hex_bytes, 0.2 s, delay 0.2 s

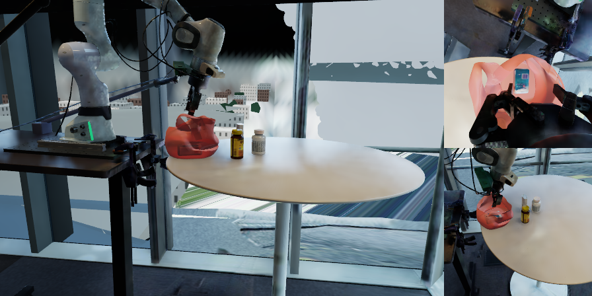R -127 128 1217, -31 94 15, -17 -22 96, 87. Camera 289, 0 21 98, 100 0 0

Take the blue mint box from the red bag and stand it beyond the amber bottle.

7FC8037FD80080080000C
